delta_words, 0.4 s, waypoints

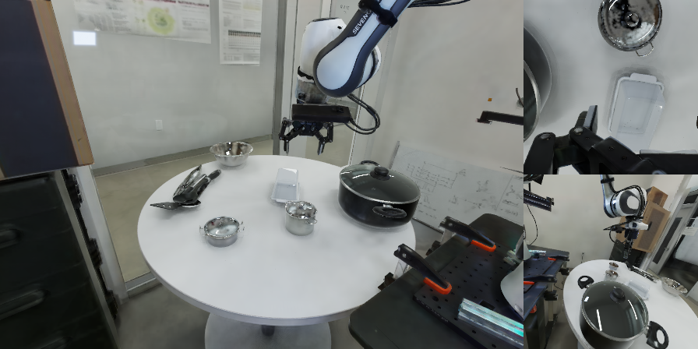R 126 276 713, -3 99 15, -100 -3 0, 86. Camera 499, 1 44 90, 100 -2 0

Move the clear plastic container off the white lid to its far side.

R left 27 down 124 away 125 tipaway 11 cw 10 tipright 3
